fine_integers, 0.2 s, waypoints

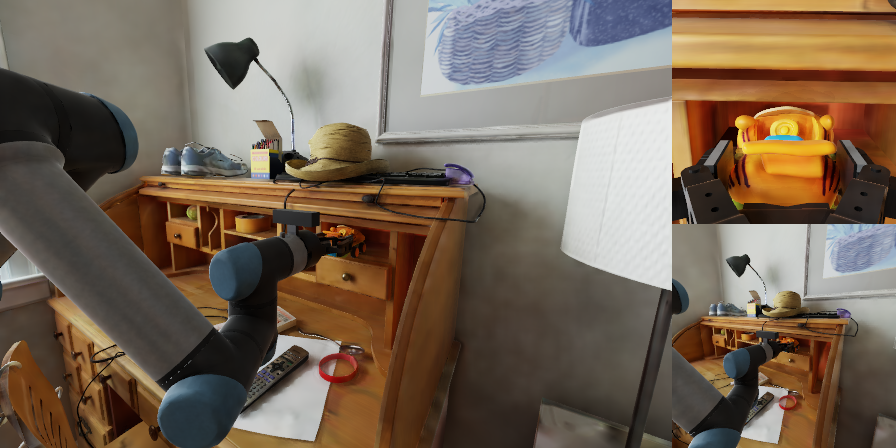R 650 -424 294, 100 2 -2, 2 -100 1, 63. Camera 124 -753 444, 83 52 -18, 53 -85 1
64970,-42409,29408,-22411,-406,-21926,6340

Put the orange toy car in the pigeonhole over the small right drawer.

66590,-42420,29310,-22397,-424,-21920,2328
